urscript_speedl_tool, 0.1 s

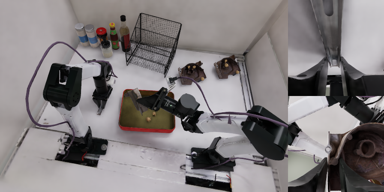R -3 604 336, -87 -7 48, 15 90 41, 22. L -217 809 412, -3 99 -15, 97 0 -24, 21. Camera 826, 1 86 50, 100 -2 0

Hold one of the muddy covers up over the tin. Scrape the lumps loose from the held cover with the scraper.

speedl(in_tool([0.029, 0.001, 0.000, 0.01, 0.04, 0.18]), a=5) # right
rq_move(255) # right
speedl(in_tool([-0.009, -0.002, 0.010, 0.02, -0.10, 0.01]), a=5) # left
rq_move(255) # left
